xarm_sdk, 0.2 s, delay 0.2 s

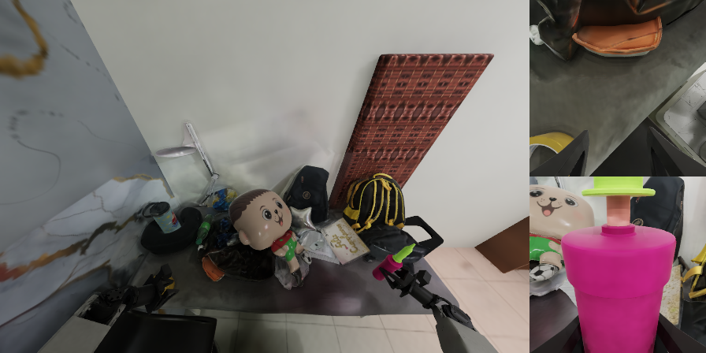R 427 -466 163, 79 61 0, 61 -79 0, 46. L 350 434 160, 43 -40 -81, -69 -72 -1, 47. Base. Camera 153 60 878, 79 1 -61, 0 -100 0
right.set_servo_cartesian([426.8, -466.1, 163.0, -142.3, -89.8, -0.2])
right.set_gripper_position(438)
left.set_servo_cartesian([350.3, 434.0, 159.5, -179.2, -36.3, -44.1])
left.set_gripper_position(442)
base.move(0.0, 0.0, 0.0)

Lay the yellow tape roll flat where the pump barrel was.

right.set_servo_cartesian([426.7, -466.1, 162.9, -144.2, -89.8, 1.7])
right.set_gripper_position(304)
left.set_servo_cartesian([328.7, 529.6, 138.3, -179.7, -34.8, -38.2])
left.set_gripper_position(384)
base.move(0.0, -0.1, 0.0)
